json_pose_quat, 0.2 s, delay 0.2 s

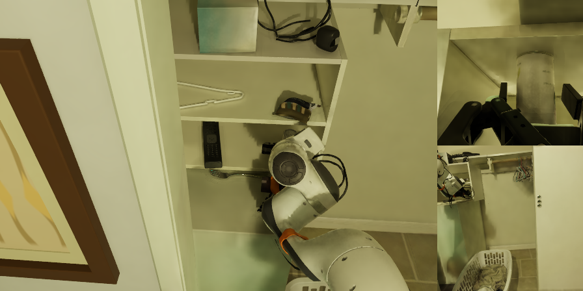R 576 -581 862, 47 -66 -58, 81 58 0, 64. Camera 116 116 1643, 54 -49 -69, -69 -73 -1
{"arm": {"position": [0.576, -0.581, 0.862], "rotation": [0.408, 0.406, 0.790, -0.209], "gripper": 0.064}}

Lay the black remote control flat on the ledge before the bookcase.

{"arm": {"position": [0.575, -0.581, 0.864], "rotation": [0.408, 0.407, 0.790, -0.209]}}
